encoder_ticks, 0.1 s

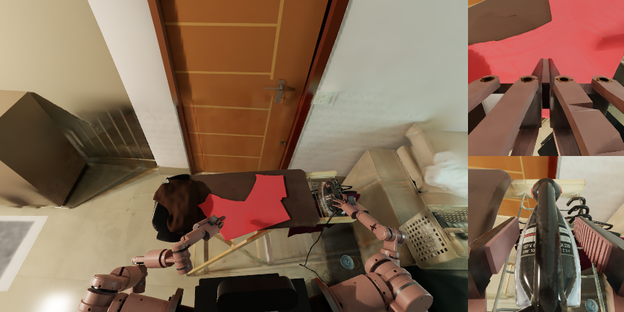R joints -118 72 148 -121 65 65 -20, 476 -558 55, 82 4 -57, 5 -100 -1, 59. L joints -104 -90 165 -130 23 94 -46, 379 80 85, 57 -47 -67, -65 -76 -1, 0. Camera -58 46 1129, 62 -4 -78, -7 -100 -1
704,2865,3729,675,2787,2789,1821,59,863,1023,3930,564,2315,3119,1522,0

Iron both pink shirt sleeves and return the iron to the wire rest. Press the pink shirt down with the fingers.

714,2873,3696,709,2774,2758,1797,54,977,999,3926,644,2423,2988,1539,0
